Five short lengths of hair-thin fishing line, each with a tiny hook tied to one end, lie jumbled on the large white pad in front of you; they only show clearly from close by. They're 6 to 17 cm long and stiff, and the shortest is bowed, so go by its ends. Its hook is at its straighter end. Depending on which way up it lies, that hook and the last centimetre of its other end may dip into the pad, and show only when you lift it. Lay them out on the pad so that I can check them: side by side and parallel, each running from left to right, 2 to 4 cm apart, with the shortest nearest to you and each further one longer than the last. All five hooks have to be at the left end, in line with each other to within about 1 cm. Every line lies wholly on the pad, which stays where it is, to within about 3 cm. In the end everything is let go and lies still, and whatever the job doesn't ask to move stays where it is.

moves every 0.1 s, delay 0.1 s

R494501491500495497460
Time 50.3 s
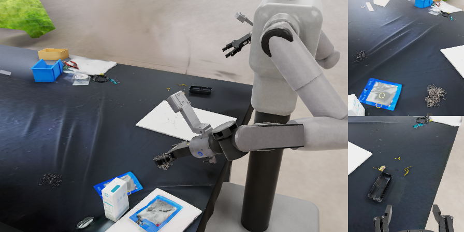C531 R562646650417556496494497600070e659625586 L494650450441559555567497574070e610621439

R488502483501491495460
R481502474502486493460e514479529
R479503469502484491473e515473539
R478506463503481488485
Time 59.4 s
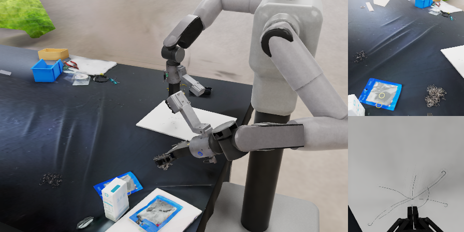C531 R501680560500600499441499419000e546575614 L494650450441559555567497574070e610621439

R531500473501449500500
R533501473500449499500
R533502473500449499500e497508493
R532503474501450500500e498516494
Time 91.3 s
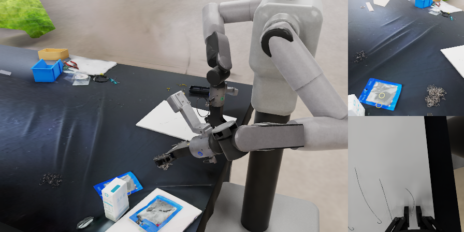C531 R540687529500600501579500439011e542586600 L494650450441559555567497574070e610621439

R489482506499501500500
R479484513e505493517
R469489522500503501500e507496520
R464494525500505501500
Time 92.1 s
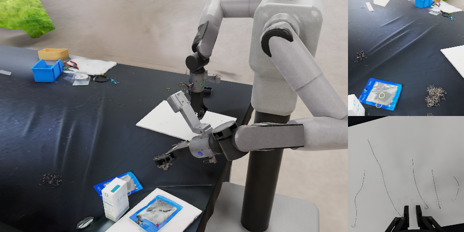C531 R520679544499600500575500434011e545582610 L494650450441559555567497574070e610621439

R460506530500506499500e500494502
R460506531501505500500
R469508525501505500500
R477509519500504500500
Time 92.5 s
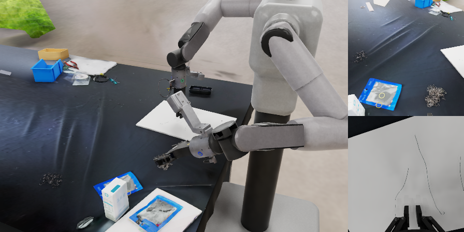C531 R504681555500600500571500429011e546582612 L494650450441559555567497574070e610621439

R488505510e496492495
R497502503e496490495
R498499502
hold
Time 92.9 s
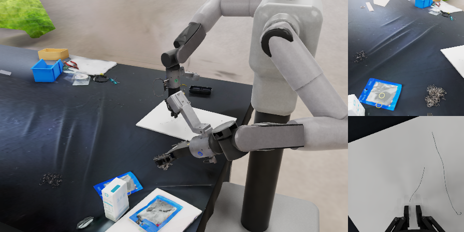C531 R500683559500600499569500428011e545581611 L494650450441559555567497574070e610621439

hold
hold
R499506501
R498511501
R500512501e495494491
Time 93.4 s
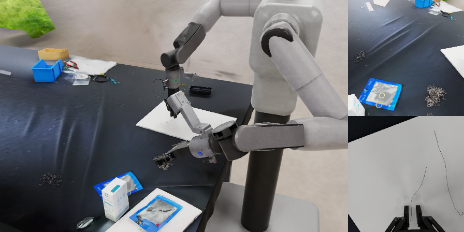C531 R499684559500600500569500428011e545581610 L494650450441559555567497574070e610621439

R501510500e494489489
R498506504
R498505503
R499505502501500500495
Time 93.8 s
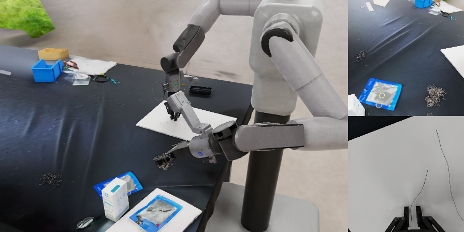C531 R499688559500600499569499428011e543579607 L494650450441559555567497574070e610621439

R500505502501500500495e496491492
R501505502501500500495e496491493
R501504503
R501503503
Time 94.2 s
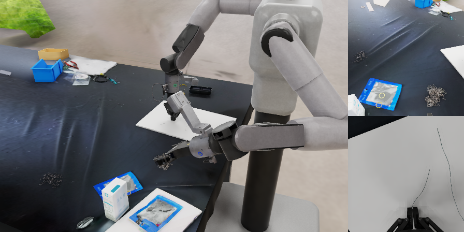C531 R498688558500600499569500428001e542577606 L494650450441559555567497574070e610621439

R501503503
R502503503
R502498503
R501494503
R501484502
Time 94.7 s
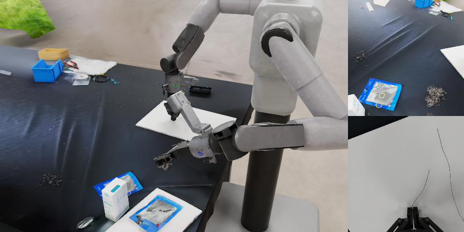C531 R499688559500600500569500428001e542576605 L494650450441559555567497574070e610621439

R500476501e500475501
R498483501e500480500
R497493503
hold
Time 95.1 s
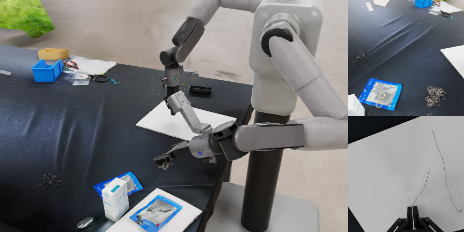C531 R498681559500600500569500427001e542570606 L494650450441559555567497574070e610621439

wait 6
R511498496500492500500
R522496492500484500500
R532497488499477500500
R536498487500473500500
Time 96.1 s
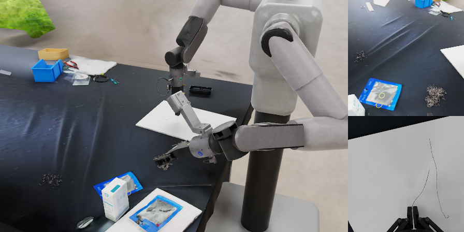C531 R505681557500600500580500440001e543567606 L494650450441559555567497574070e610621439

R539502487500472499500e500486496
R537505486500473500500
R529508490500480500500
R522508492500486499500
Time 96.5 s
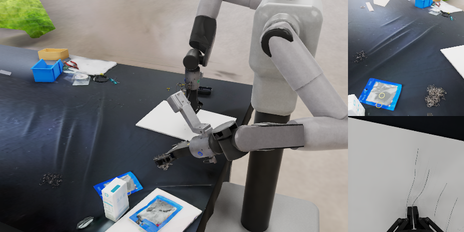C531 R519682551499600500597501474001e543563605 L494650450441559555567497574070e610621439

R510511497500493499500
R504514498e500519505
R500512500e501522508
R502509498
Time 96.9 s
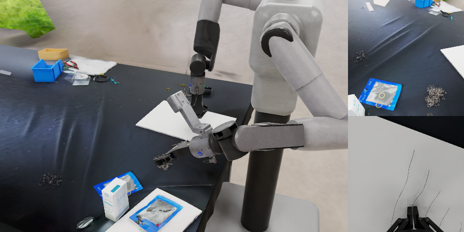C531 R523686550500600501599500485001e542566604 L494650450441559555567497574070e610621439

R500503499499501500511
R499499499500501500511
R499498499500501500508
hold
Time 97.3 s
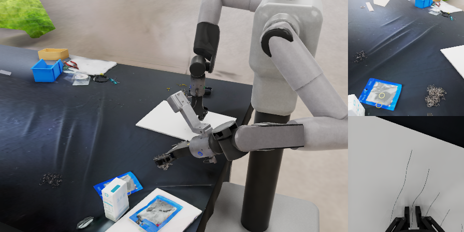C531 R523687550500600501599500484010e542568605 L494650450441559555567497574070e610621439

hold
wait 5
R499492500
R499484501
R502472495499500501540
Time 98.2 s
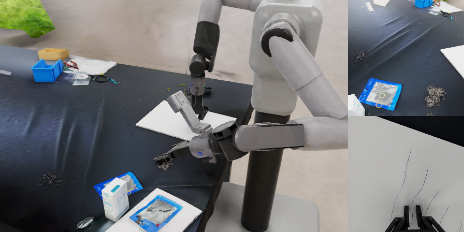C531 R523685550500600500599500483011e542567605 L494650450441559555567497574070e610621439

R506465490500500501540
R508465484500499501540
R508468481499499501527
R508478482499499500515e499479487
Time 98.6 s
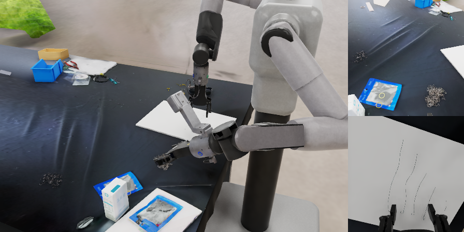C531 R526673546500600500598500483059e544561606 L494650450441559555567497574070e610621439

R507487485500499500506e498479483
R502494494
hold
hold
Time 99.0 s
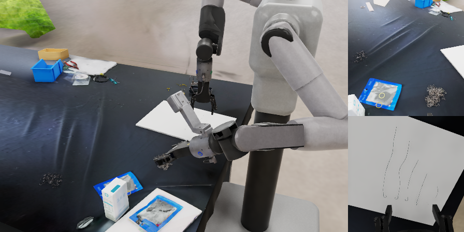C531 R528668541500600500599500483070e543555602 L494650450441559555567497574070e610621439

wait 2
R504501499500504500495
R507501497500509500495
R511515494499513500495
R512529493499515500495e493517491
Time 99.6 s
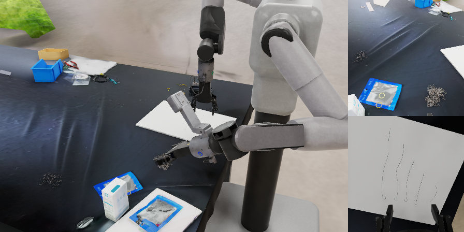C531 R529669540499600500597501474065e543558602 L494650450441559555567497574070e610621439

R514539494500513498495e492523488
R509541497501511499495
R507526497500507499495
R505509500500502499495
